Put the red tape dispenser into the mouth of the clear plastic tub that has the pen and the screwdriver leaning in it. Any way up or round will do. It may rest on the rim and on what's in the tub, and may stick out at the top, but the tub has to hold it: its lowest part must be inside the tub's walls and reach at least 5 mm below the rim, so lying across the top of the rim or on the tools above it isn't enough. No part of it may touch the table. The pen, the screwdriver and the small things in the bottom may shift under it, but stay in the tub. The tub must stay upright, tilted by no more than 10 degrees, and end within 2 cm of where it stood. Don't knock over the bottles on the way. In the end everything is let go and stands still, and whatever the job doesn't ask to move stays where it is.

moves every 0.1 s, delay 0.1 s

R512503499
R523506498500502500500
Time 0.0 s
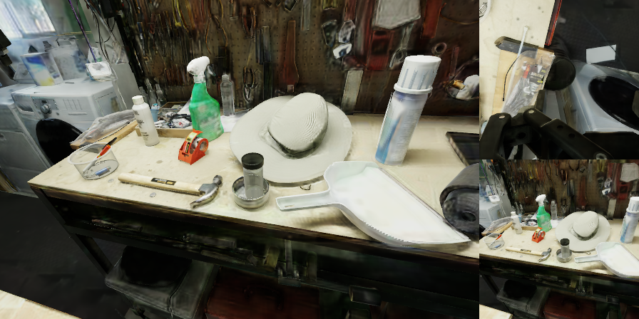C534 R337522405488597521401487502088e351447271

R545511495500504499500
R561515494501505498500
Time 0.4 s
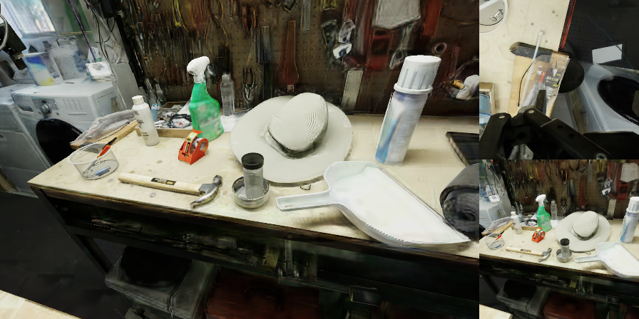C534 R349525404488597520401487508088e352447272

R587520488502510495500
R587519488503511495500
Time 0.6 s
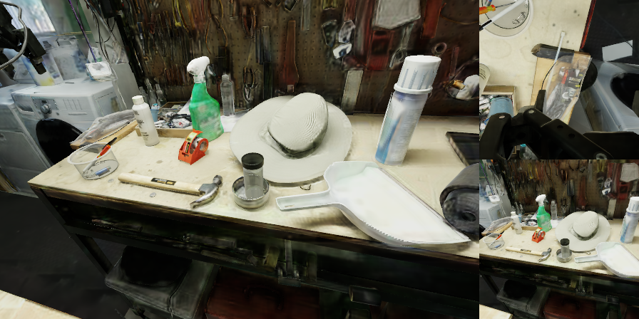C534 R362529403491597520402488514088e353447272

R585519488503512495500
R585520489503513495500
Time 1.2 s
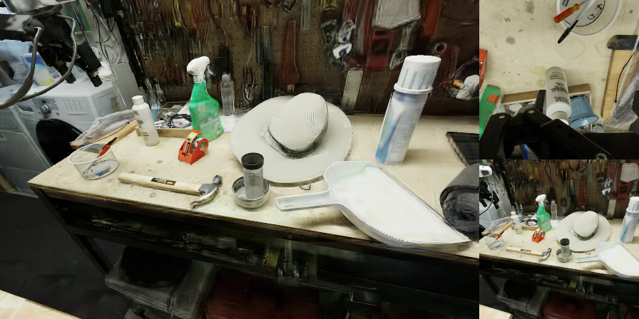C534 R401538397502597523407493536088e355447274

R587526496501513495500
R588526498501513495500
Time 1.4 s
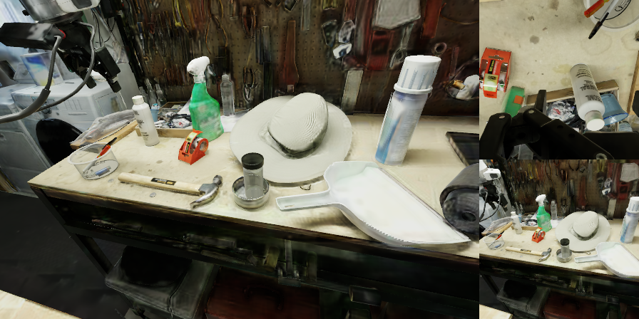C534 R416543395506597523411495545088e358447278

R587531502500512495500
R586536504500511495500
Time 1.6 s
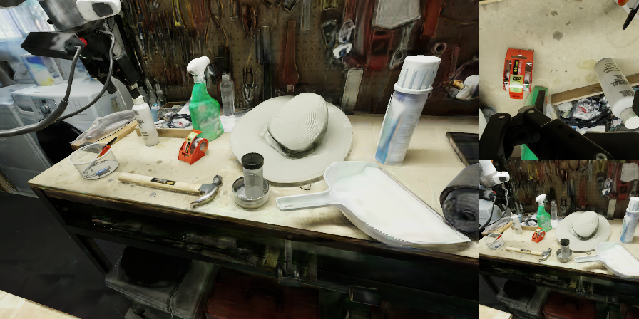C534 R425546394508597523414495550088e360447282

R575542508500509495500
R566546511500507496500
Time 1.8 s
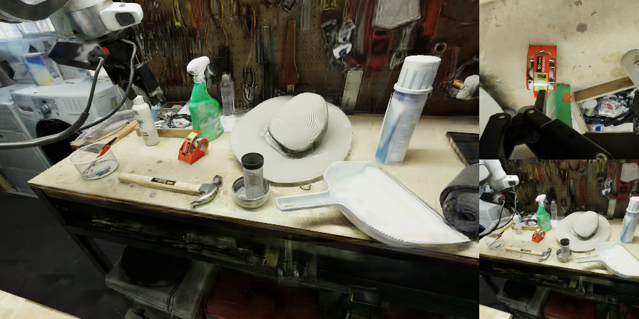C534 R437551393512597523417497556088e363448287

R548543513500504497500
R534538515501503498500
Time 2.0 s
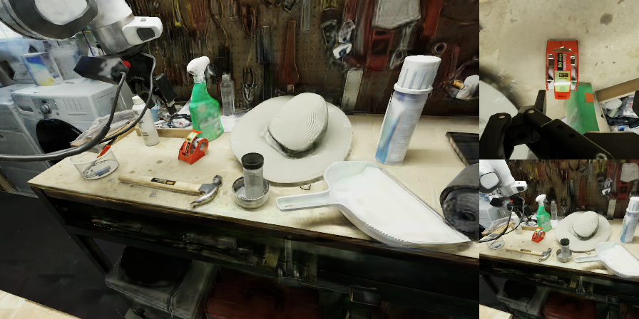C534 R446558393515597521420499559088e367450294

R522526514
R515516512
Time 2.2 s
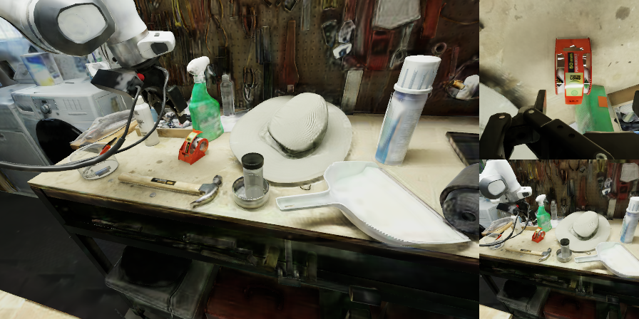C534 R450565394516597521421500561088e370452299

R511506509
R509500507
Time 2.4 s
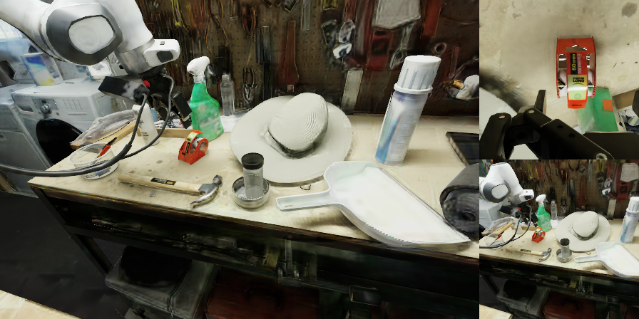C534 R451568395516597520421500562088e372453302

R507497506
R506496505
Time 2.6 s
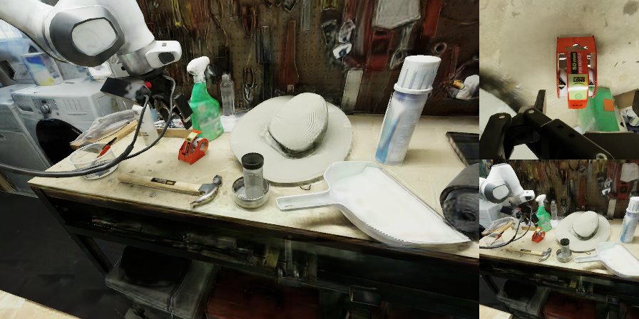C534 R452568395516597520422500562088e372453303

R506497504
R506497504
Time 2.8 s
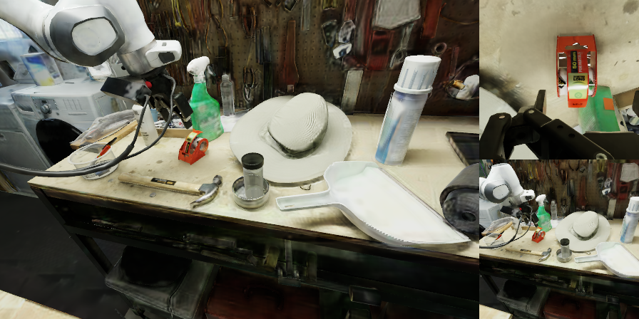C534 R452568396516596521421500562088e372453303

R505498503
R504499502
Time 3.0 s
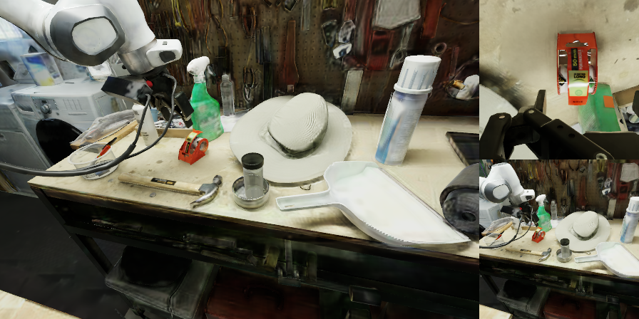C534 R453568396516596522421500561088e372453303

R502500502
hold
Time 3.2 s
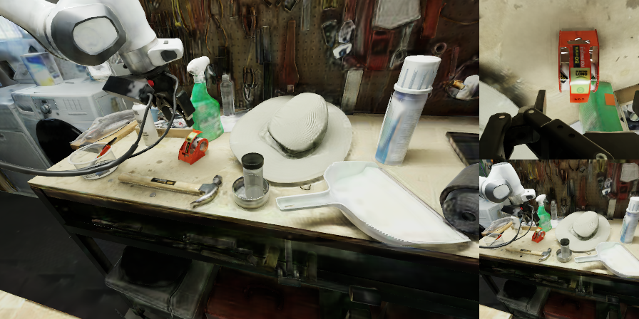C534 R453567396517596522421500561088e372453303

hold
hold
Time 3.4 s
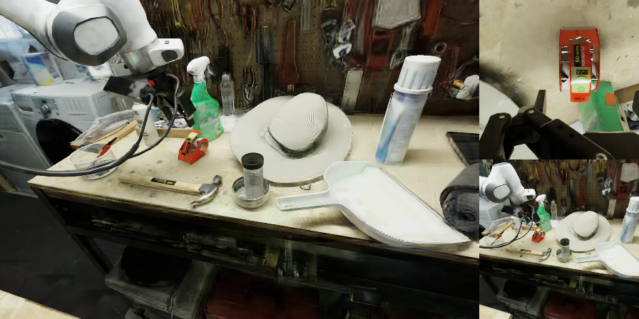C534 R453568396517596522421500561088e372453303

hold
hold
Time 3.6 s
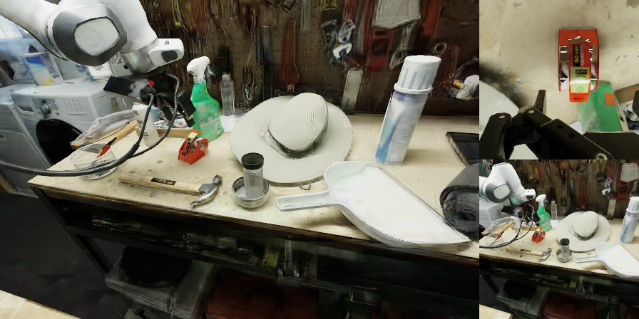C534 R453568397517596522421500561088e372454304

hold
R502513503
R505526506500499500500
R507537508
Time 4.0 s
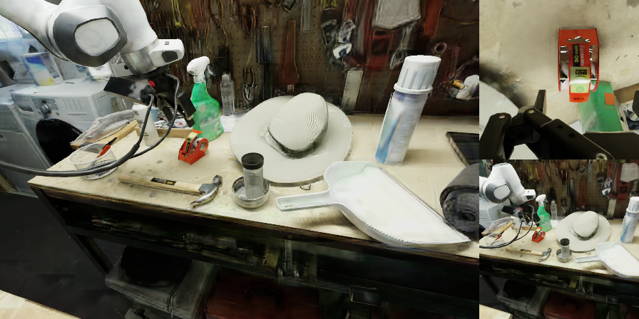C534 R453569397516596522421499561088e373454304

R509541509
R509538509
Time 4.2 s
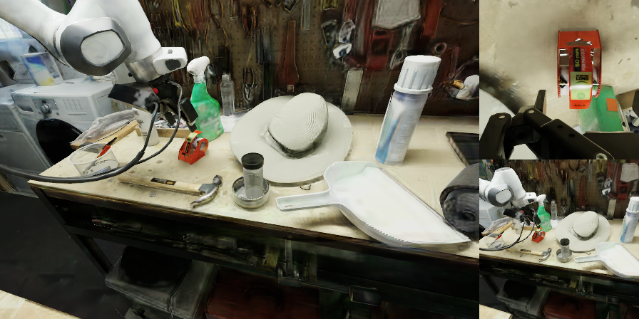C534 R454574398516596523420499560088e374456307

R508531509
R507523508
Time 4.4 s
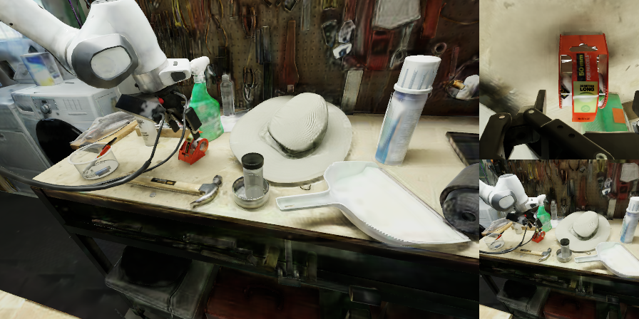C534 R455580399516596522420499560088e377458311

R506516507
R504511505
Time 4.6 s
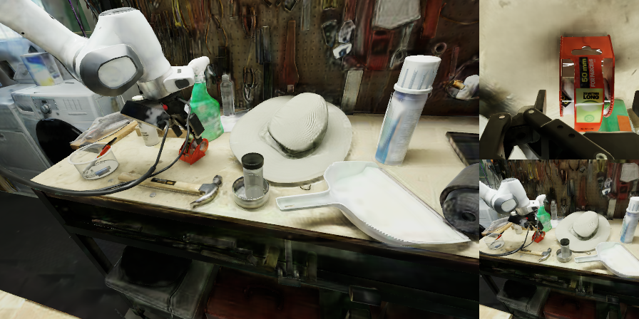C534 R456584400516596522420499560088e378460314

R503509505
R503508504
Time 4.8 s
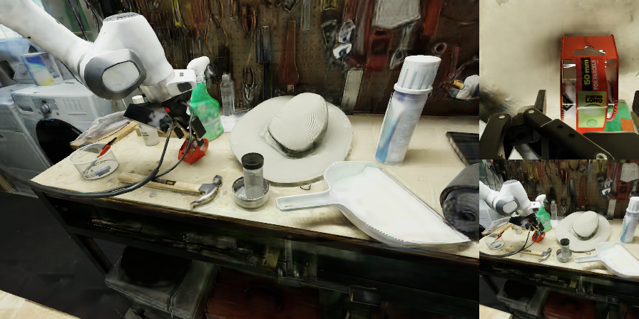C534 R457586400516596522420500560088e379461315

R502509504
R502509504
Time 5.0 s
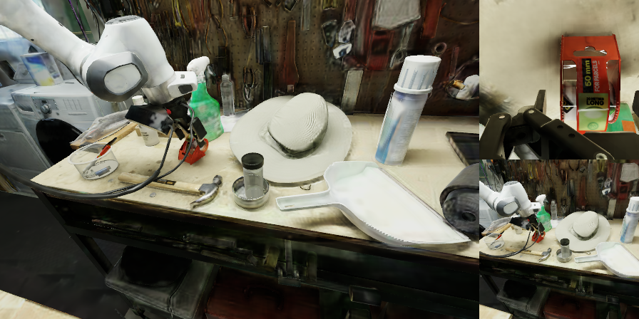C534 R457587401516596522420499560088e380461316

R502509503
R502506503
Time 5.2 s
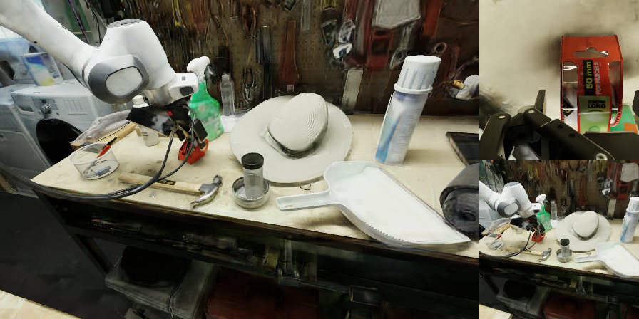C534 R457588401516596522420499560088e380462317

R502503502
R501501502
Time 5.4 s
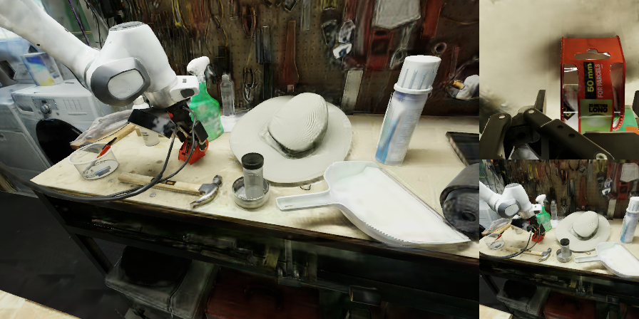C534 R457589401516596522420499560088e381463317

hold
hold
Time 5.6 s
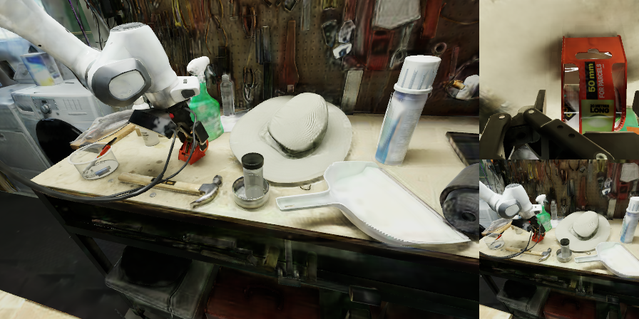C534 R457590401516596522420500560088e381463318

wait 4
R500500500500499500460
R500500500500500500460
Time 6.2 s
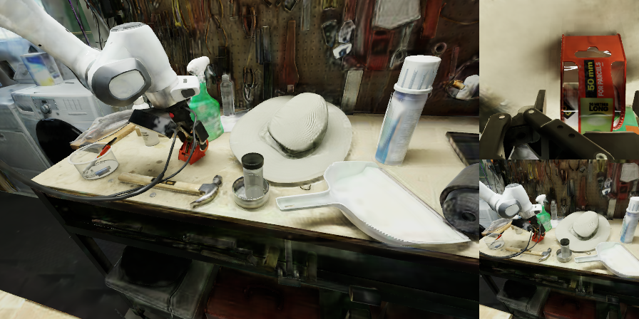C534 R457589402516596522420500560087e381463318

R500500500500500500460
R500500500500500500460
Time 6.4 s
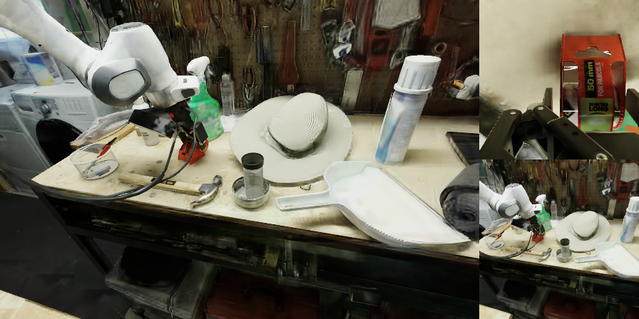C534 R457589402516596522420500560071e381463318

R500500500500500500460
R500500500500500500460
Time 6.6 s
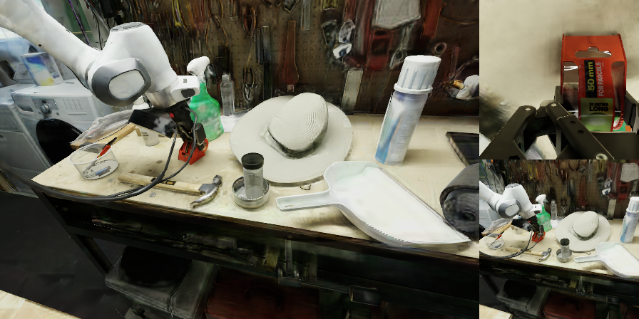C534 R457589402516596522420500560057e381463318

R500500499499500500460
R500500499499500500460
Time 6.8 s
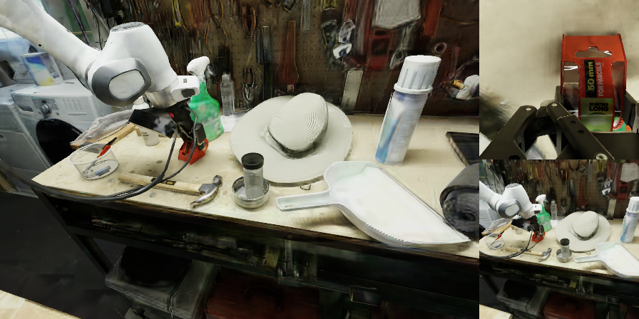C534 R457589402516596522420500560056e381463318

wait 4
R497488499
R494476498
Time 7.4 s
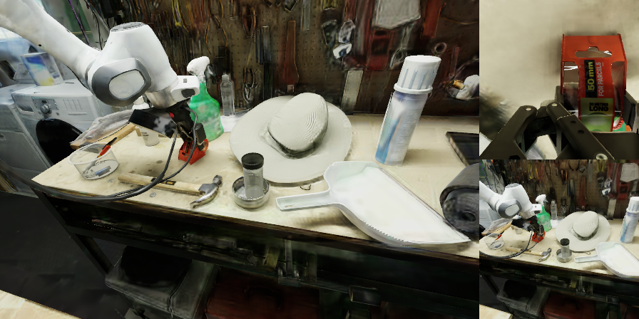C534 R458589402516596522420500560056e381463318

R486454495497503503490
R477435491495506506490
